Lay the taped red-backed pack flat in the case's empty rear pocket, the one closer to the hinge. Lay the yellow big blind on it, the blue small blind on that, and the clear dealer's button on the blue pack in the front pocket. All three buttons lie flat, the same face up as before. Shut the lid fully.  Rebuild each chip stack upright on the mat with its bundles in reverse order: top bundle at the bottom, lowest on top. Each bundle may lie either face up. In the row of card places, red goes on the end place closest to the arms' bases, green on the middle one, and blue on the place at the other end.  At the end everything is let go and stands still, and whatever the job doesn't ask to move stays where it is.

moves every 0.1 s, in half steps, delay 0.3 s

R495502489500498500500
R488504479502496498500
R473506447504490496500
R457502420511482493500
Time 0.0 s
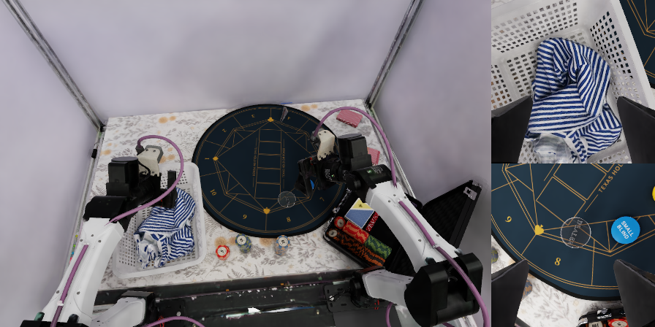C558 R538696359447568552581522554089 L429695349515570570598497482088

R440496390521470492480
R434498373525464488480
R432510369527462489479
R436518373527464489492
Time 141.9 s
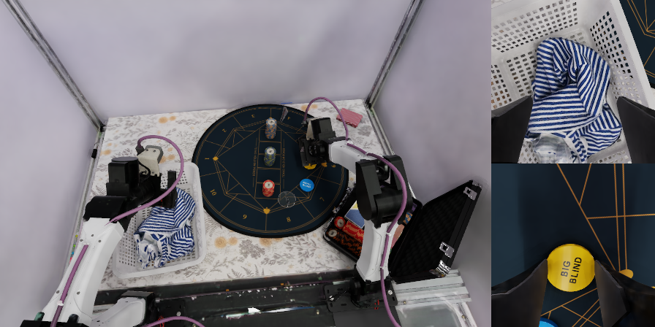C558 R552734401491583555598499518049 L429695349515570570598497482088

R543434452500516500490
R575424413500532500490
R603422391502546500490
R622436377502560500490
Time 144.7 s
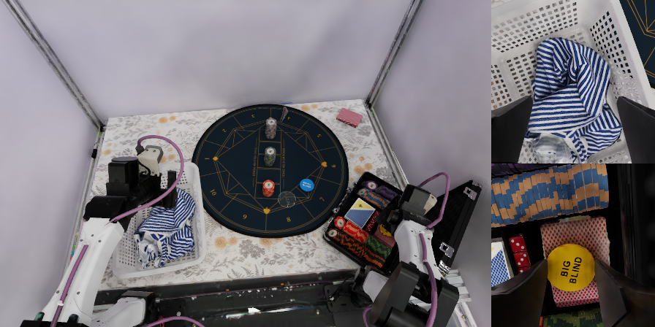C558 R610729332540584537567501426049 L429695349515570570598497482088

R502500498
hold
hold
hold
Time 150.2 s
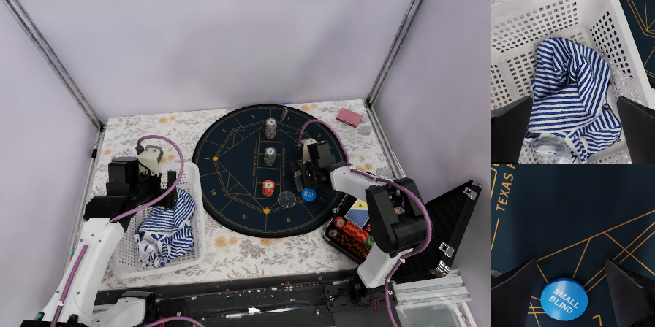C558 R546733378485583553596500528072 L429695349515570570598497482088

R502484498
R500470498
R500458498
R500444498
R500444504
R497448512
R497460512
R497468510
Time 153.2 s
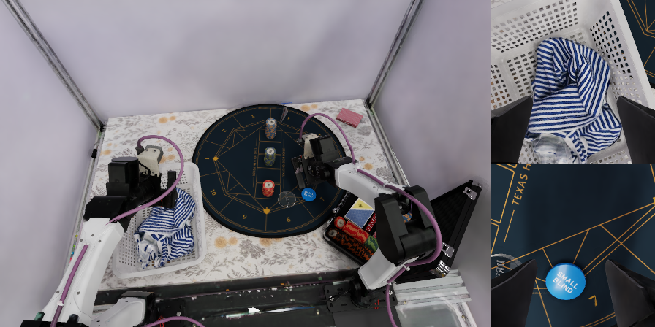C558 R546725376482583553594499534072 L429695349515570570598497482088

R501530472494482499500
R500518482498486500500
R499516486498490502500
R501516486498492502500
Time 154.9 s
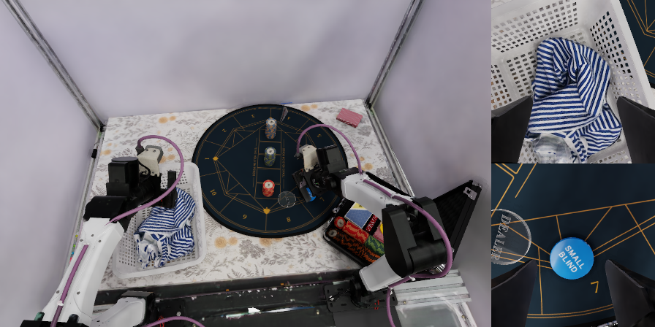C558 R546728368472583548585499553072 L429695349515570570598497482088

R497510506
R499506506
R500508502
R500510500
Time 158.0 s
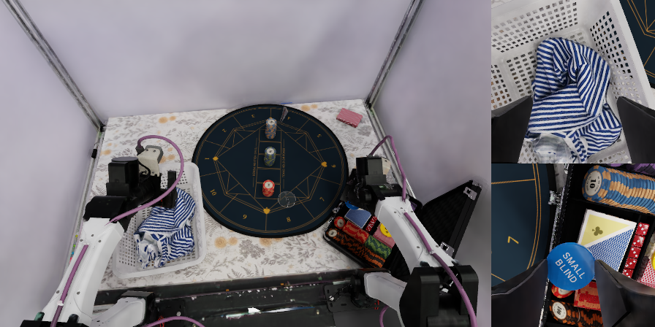C558 R583716349526584548586502449049 L429695349515570570598497482088

R613548412495588493490
R577568433495560493490
R536568459495532493490
R522552480499518494490
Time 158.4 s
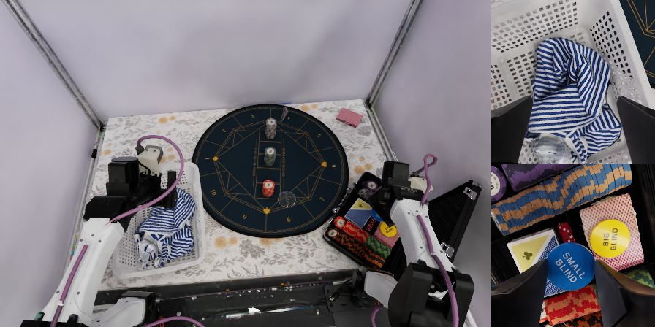C558 R603718337547585526545502410049 L429695349515570570598497482088

R521522494503512492490
R518508496503510490490
R517504492501510492490
R513506485497510494490
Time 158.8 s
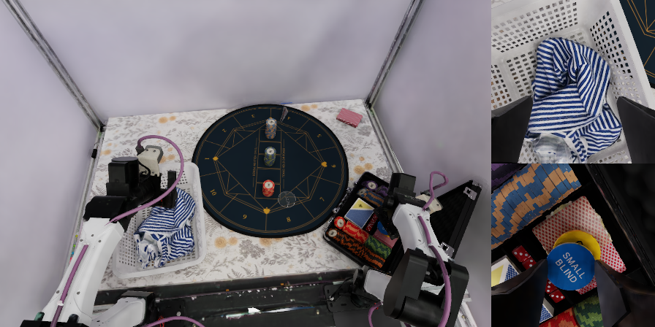C558 R607727331549586515531499405049 L429695349515570570598497482088

R512506483497510494490
R512508481495510493490
R510506483497508494490
R507504487496506496490
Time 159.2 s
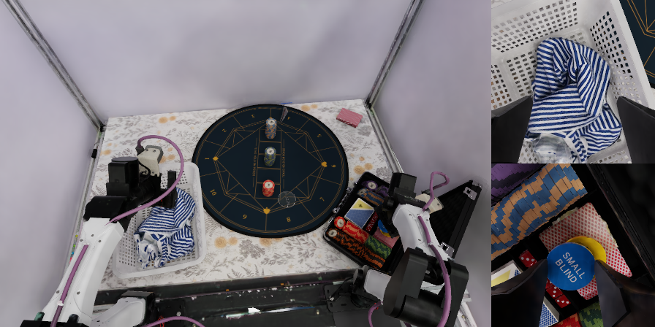C558 R608727332550585517530502405049 L429695349515570570598497482088

R505500494
R502500496
hold
hold
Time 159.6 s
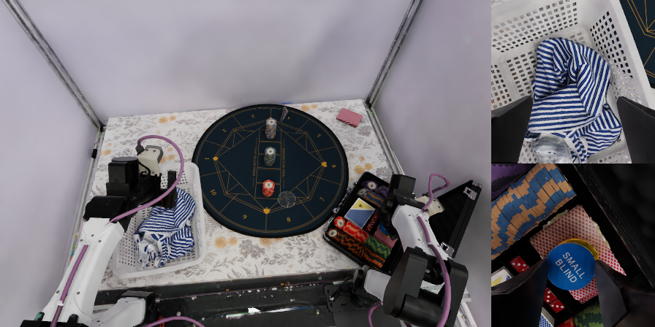C558 R609728331552584514527500404049 L429695349515570570598497482088

hold
R498500500500498502516
R498500500500500502516
R498500500500498502514
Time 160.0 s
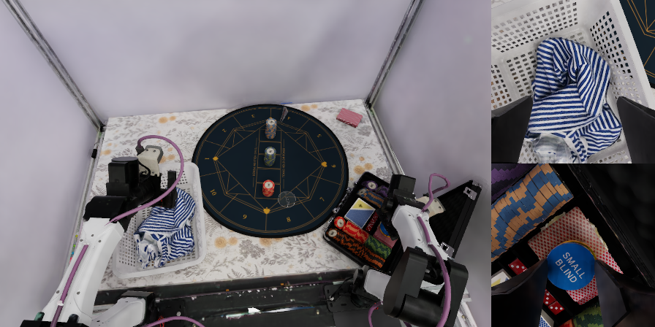C558 R610728330553584513526499403049 L429695349515570570598497482088

hold
R496484500
R496468500
R498444502
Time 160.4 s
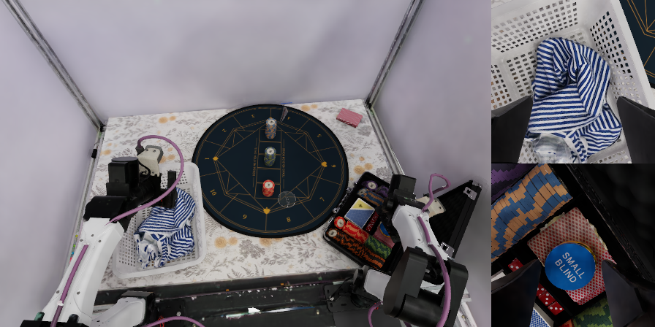C558 R610728330553584513525499403064 L429695349515570570598497482088

R499420508
R467424525506484499500
R429444533502470500500
R379470543498442502500
R356478553498426500500
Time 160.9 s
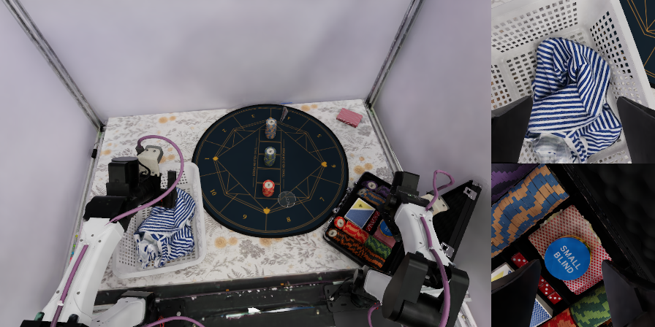C558 R610722330553584513525499403064 L429695349515570570598497482088

R356480557502416500506
R362478559506410501506
R370478560508406501510
R367480568510400503506
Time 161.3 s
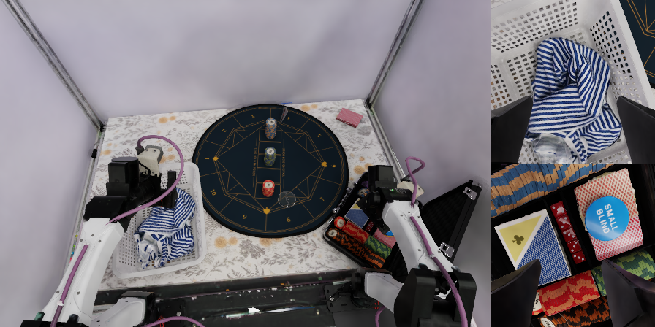C558 R592719336546585526554497416065 L429695349515570570598497482088

R363482571510394505509
R356484573508390505505
R350482576510388505506
R342478579511386507500
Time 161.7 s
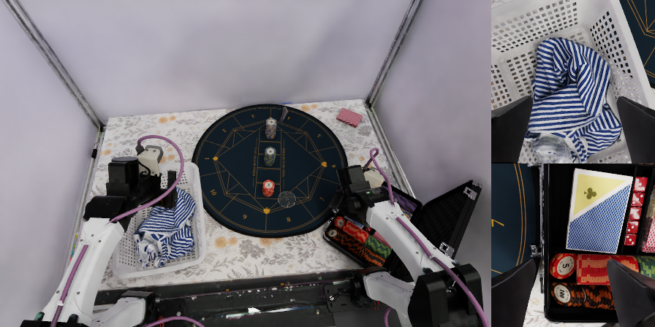C558 R576719341533585541582496443075 L429695349515570570598497482088

R331482582513386509500
R321486583513386511500
R330492578515400511500
R341496569515416511500
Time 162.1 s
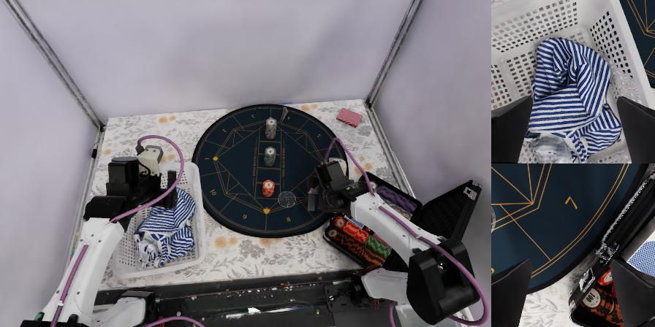C558 R556722350506587549600495496081 L429695349515570570598497482088

R384498553515442511500
R420500539515460513500
R449490529515476513500
R460482524513482511500
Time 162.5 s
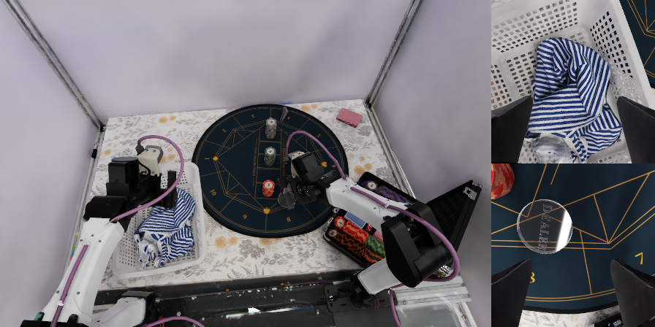C558 R535726359484587546593497538082 L429695349515570570598497482088

R466484517509486509500
R471488511507488509500
R473488511505490509500
R473486511505490509500
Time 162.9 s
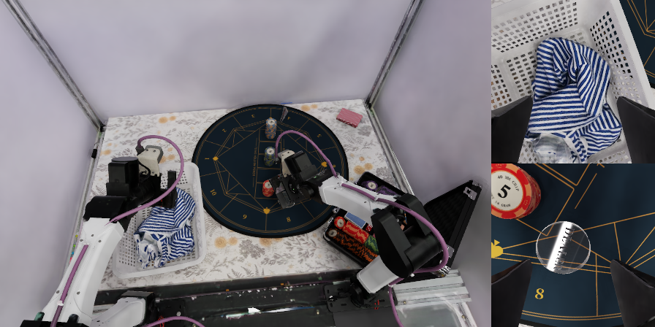C558 R530727362479586547589497546082 L429695349515570570598497482088

R477488510505490507500
R481488508503492506500
R485488507504496504500
R489490505
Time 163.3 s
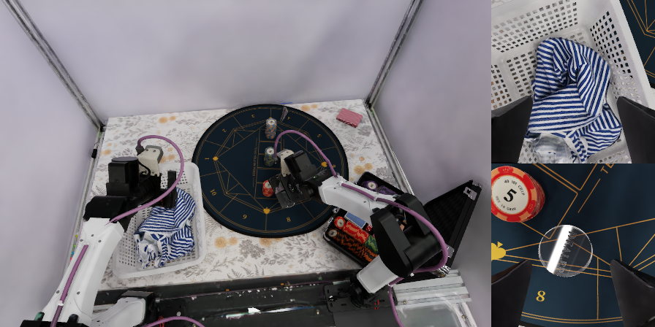C558 R529727362476585547588498548082 L429695349515570570598497482088

R495492506
R500496504
hold
hold
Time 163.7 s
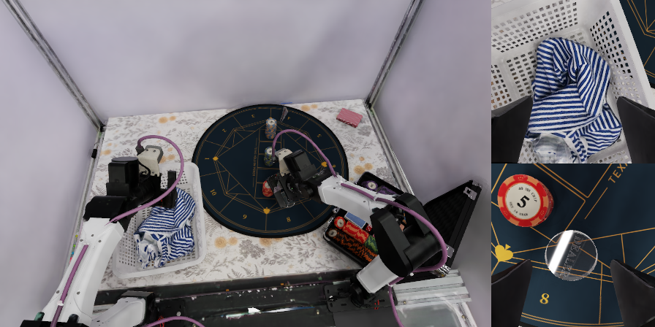C558 R527726363473584548586499550082 L429695349515570570598497482088

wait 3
R502510500
R502518500
R500534500
R502546498
R504546496
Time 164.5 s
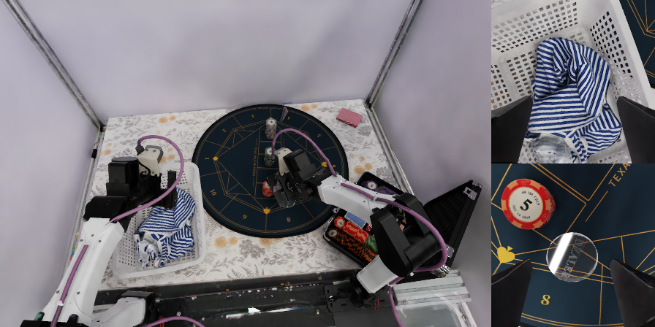C558 R526726363473583548586499550082 L429695349515570570598497482088

R509546489
R509532489
R507522489
R509518489
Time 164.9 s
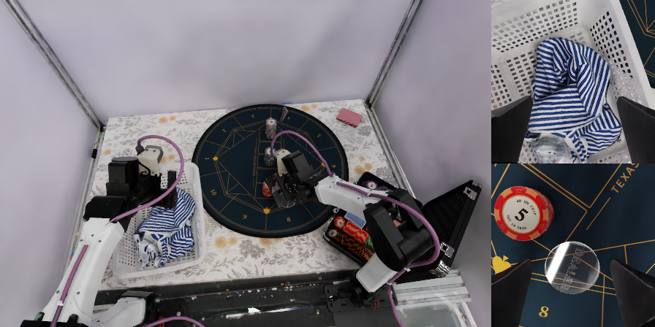C558 R526730365472583549586499550082 L429695349515570570598497482088

R509520487
R511520485
R511522485
R511520485
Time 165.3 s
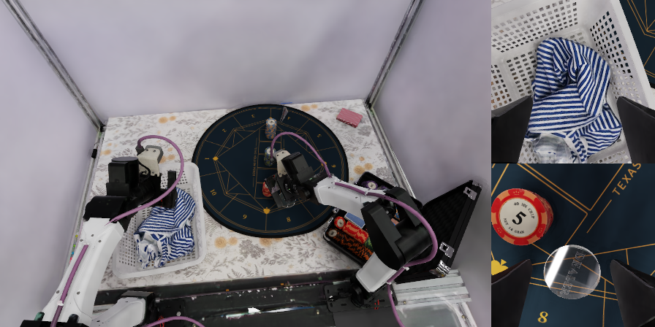C558 R525731365472582549586499550082 L429695349515570570598497482088

R507512491
R502504496
hold
hold
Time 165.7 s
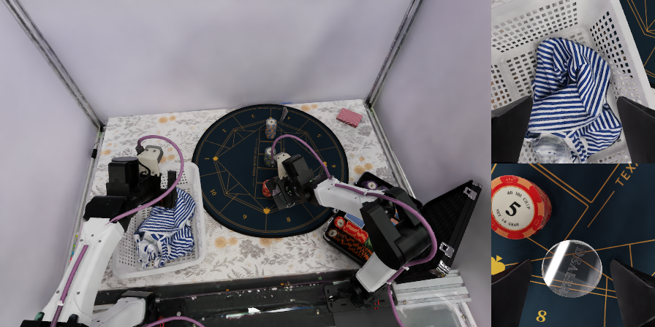C558 R526733363473583548586499550082 L429695349515570570598497482088

R500500500500500500465
R500500500500498500465
R500500500500498500474
R500500500500498500488
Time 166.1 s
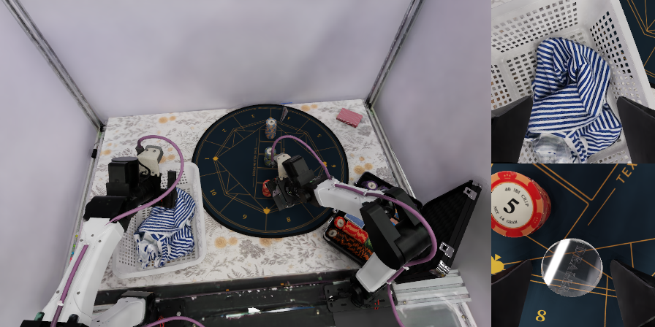C558 R527733363473583548586499550077 L429695349515570570598497482088

R500500500500500500488
R500500500500500500488
R502486500
R502472498
R533450491500508500490
R564428486500516500490
R613418479502534500490
R648424470502550502490
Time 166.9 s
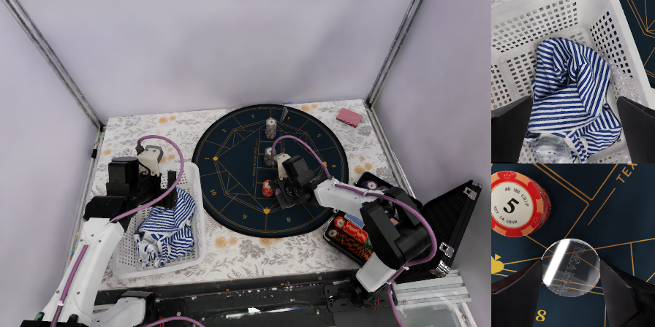C558 R527733363473584547586499550059 L429695349515570570598497482088

R671450452496562500490
R680470443490568497490
R680482443490570497490
R680486443490570497490
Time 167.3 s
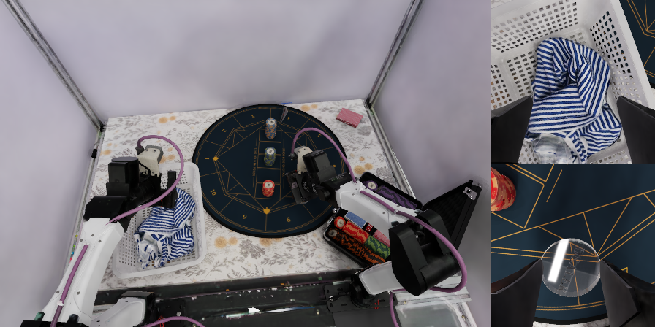C558 R542721362479581555593500536059 L429695349515570570598497482088

R672498442492564499490
R664508445492556499490
R613536456494534499490
R563558470494514499490
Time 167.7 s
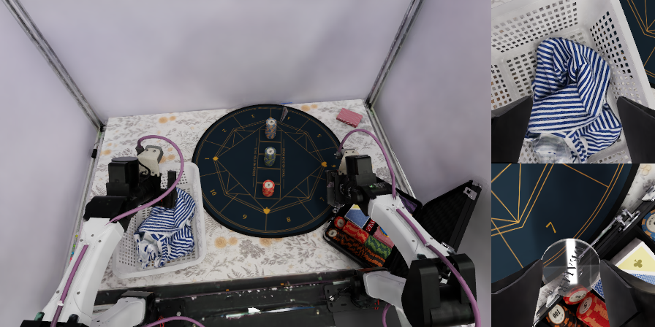C558 R571717355500582558600500500059 L429695349515570570598497482088

R515554485
R502538502502494500490
R503510514508496499490
R504498516508498499490
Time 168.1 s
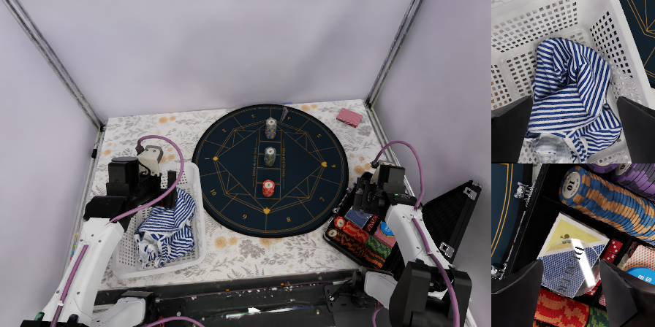C558 R590724347513585552597499477059 L429695349515570570598497482088

R503498510
R501498506
R502498502
hold
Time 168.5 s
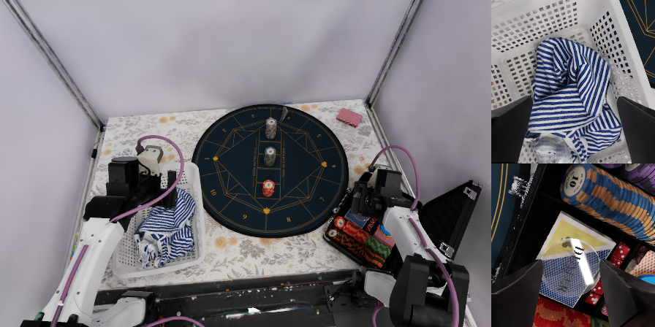C558 R590727348513584553598499478059 L429695349515570570598497482088

hold
hold
hold
hold
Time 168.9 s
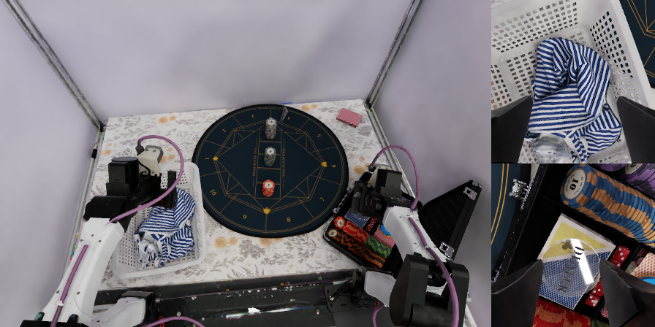C558 R590727348513584553598499478059 L429695349515570570598497482088

hold
R500498500500500500516
R500498500500500500516
R500498500500500500514
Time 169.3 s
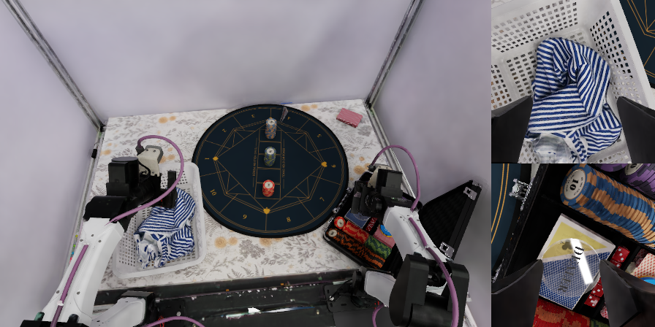C558 R590727348512584553598499479059 L429695349515570570598497482088

hold
R500482500
R500466500
R500442500
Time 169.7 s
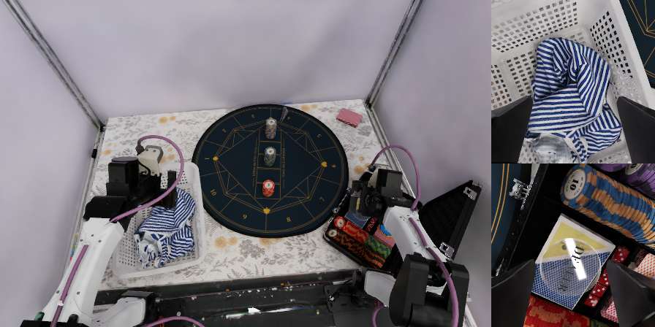C558 R590727348512584553598499479074 L429695349515570570598497482088

R502420504
R504392502504504500500
R505378494502508500500
R516354475500518500500
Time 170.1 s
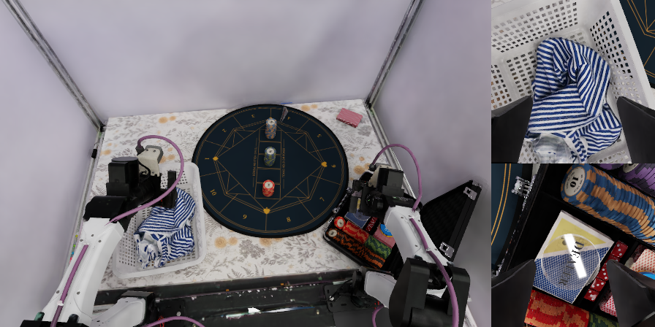C558 R590723348512584553598499479074 L429695349515570570598497482088

R530336461498526500500
R552334437498536502500
R568342418496542502500
R584366396492544501500
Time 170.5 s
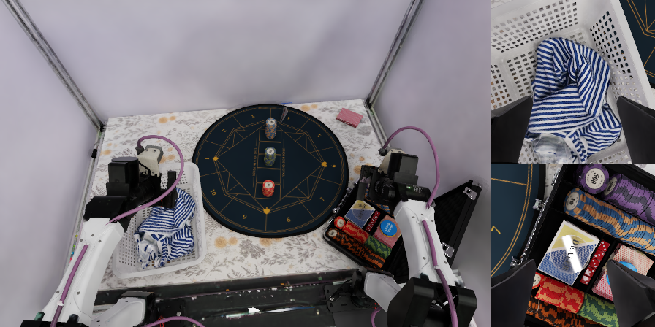C558 R591703350514580558597500477074 L429695349515570570598497482088

R589382386492542503500
R600408377492536503500
R606430378492528503500
R595476391491516505500
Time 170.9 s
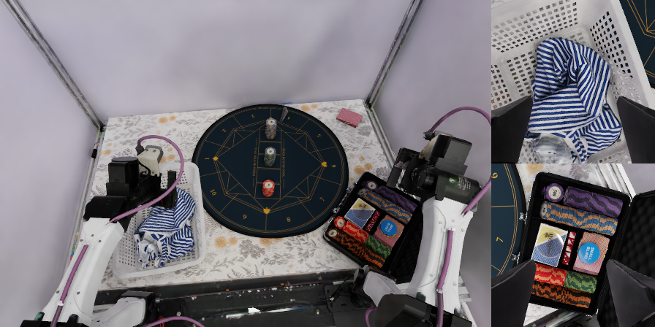C558 R605676342529576558589500455074 L429695349515570570598497482088

R579506409493504505500
R543530448497492506500
R520534476500488504500
R500528500502486502500
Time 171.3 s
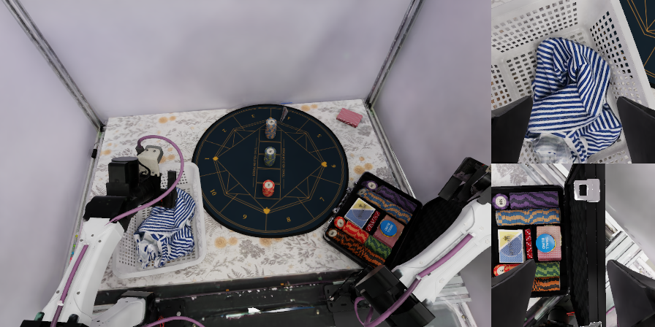C558 R626665321544576548575498434074 L429695349515570570598497482088

R497512510502488500500
R499496508504492496500
R499492508504494496500
R499494506
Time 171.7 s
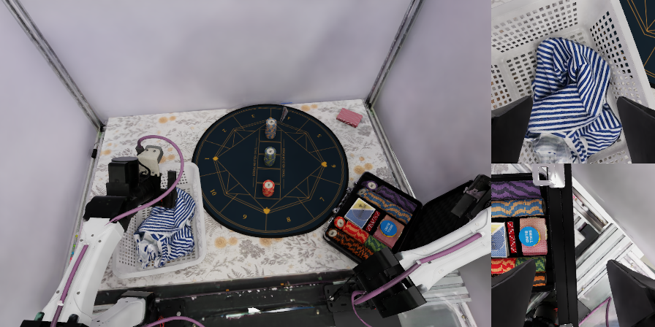C558 R630670315541579547576499435074 L429695349515570570598497482088

R497496506
R498496504
hold
hold
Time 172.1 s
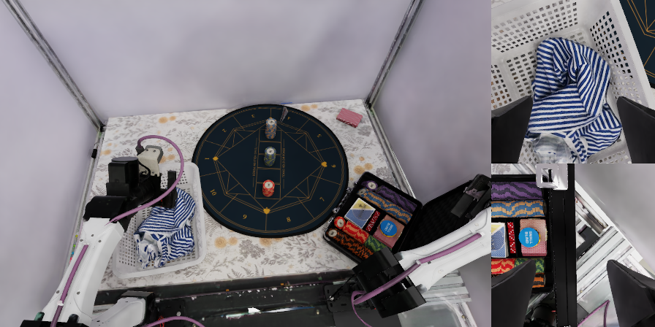C558 R630670316541578548577499437074 L429695349515570570598497482088

hold
hold
hold
R500514500500500502495
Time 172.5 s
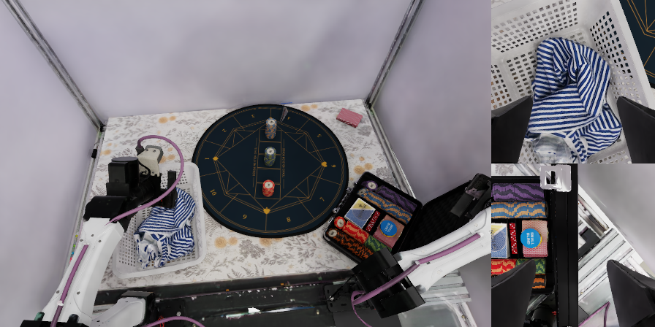C558 R630669316540577550578500437074 L429695349515570570598497482088

R498528500500500502495
R498552500500500502493
R500566500
R495558508500500498492
R492544517502500496494
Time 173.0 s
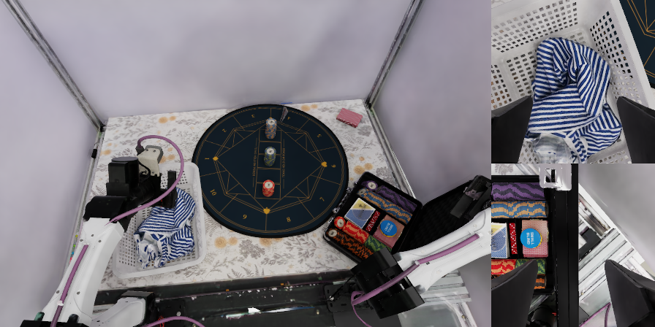C558 R630672316540577549578500437070 L429695349515570570598497482088

R483520527503500494484
R477506532502504496487
R467500535498506496484
R458502538496510498491
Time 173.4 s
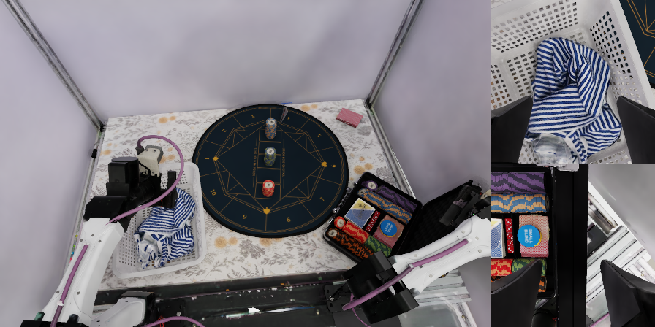C558 R627681317538578550579501439060 L429695349515570570598497482088

R452508542493510493500
R452512538489514489500
R455518532485518485500
R459522530484522482500
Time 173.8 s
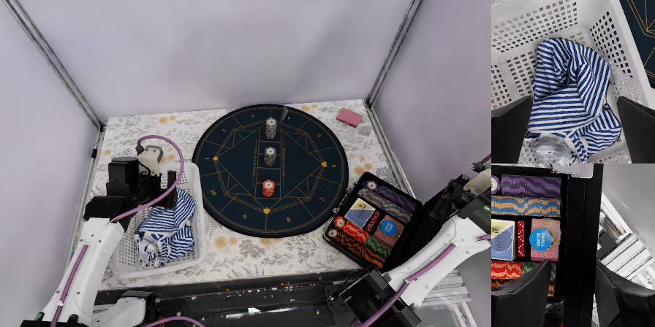C558 R621681323539576552582498442042 L429695349515570570598497482088

R463528529482526478506
R467532527480528476506
R467542531479530470509
R465548533477530464505
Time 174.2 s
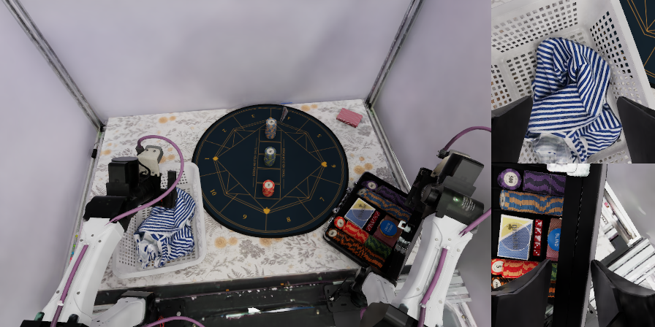C558 R609682332541576550584489448042 L429695349515570570598497482088

R465558531476530458508
R467562529476528454505
R476568522477528450508
R480572518479526448505
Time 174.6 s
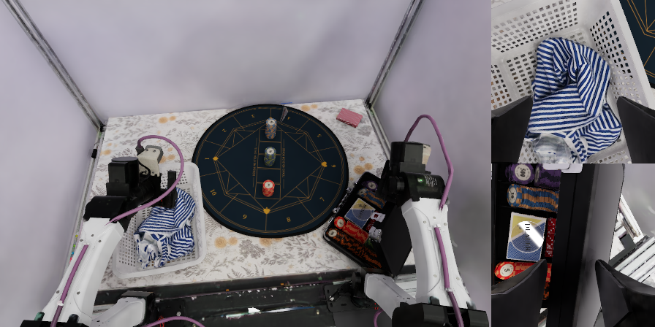C558 R598689340549577541583474450052 L429695349515570570598497482088

R489572511481522448509
R495568508483518448506
R506554501485514450507
R510544499488510453500
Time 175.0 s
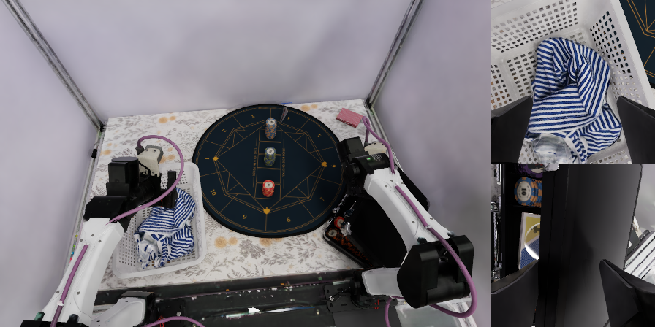C558 R589703347562573528575454452061 L429695349515570570598497482088

R516528498492508457505
R518514496494504461500
R514496499497502468500
R508482505499500472500
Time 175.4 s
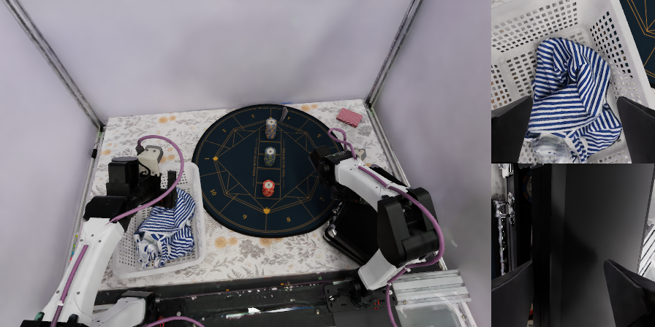C558 R585716349573566517565440454069 L429695349515570570598497482088

R503476510498500476500
R496476516500500478500
R490478519502500482500
R484478525506500484500
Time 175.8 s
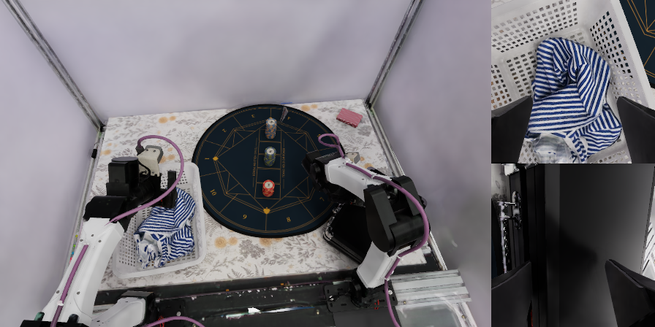C558 R584719350578561515560434455071 L429695349515570570598497482088

R477478528507498487500
R473480532509498489500
R469470533511500491500
R464458537513500493500
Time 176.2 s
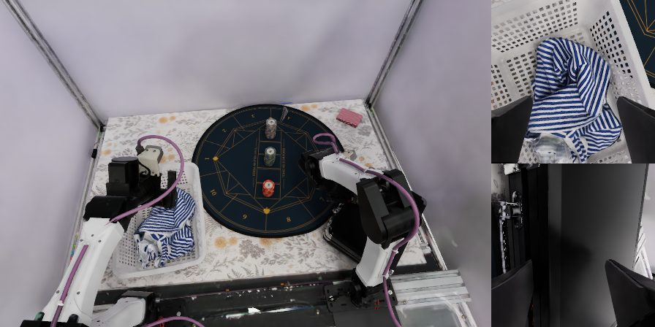C558 R584718350581558511557429459071 L429695349515570570598497482088

R473434526509500493500
R487416507501500488500
R499422494495502487500
R503432488493500485500
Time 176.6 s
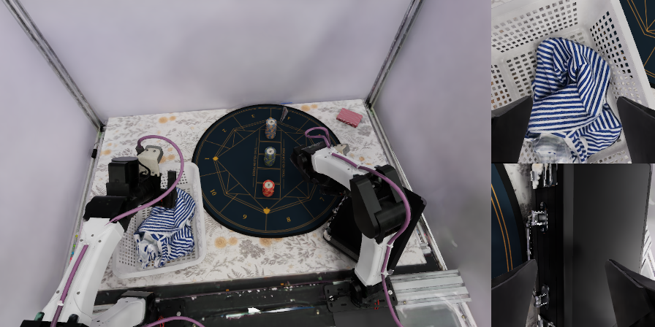C558 R578715357580558516558433455071 L429695349515570570598497482088

R508452483491500485500
R508466483491500485500
R507474485493498487500
R507476491495498487500
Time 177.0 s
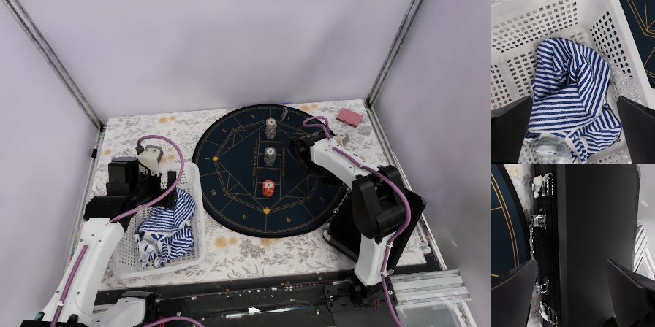C558 R576708359579558517558434452071 L429695349515570570598497482088

R505478492497498488500
R505478492497498488500
R507480493497498488500
R509484495497498490500
